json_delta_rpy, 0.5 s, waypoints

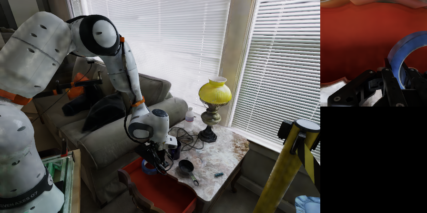R 459 102 58, -3 0 -100, -38 92 1, 17. Camera 236 -437 728, 36 82 -45, 92 -40 0

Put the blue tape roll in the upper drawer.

{"arm": {"position": {"x": -22.6, "y": 56.2, "z": -15.1}, "rotation": {"roll": -0.1, "pitch": -1.6, "yaw": -2.4}, "grip": 0.00}}
